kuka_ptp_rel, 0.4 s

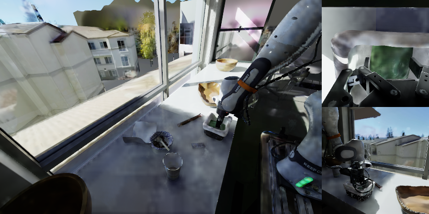R joints 34 8 -48 -158 13 165 -28, 363 -124 39, -1 -3 -100, 0 100 -3, 79. Camera 322 564 615, 50 -66 -56, -82 -57 -6

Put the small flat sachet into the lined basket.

PTP_REL {A1 -6.87, A2 -16.29, A3 5.32, A4 0.86, A5 -24.95, A6 -13.38, A7 15.16}
GRIP(78.7)
